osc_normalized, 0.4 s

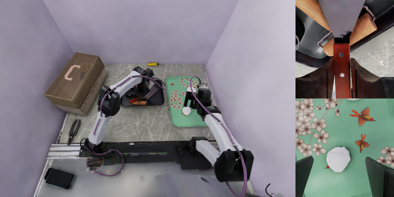R 280 -322 119, 73 -12 -68, -17 -99 0, 90. L 339 50 74, 0 -1 -100, -67 -74 1, 23. Camera -119 8 862, 50 -3 -86, -2 -100 2

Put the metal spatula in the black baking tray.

[0.000, 0.000, 0.000, 0.000, 0.000, 0.000, -1.00, -0.001, 0.002, -0.122, -0.009, -0.022, -0.010, 1.00]
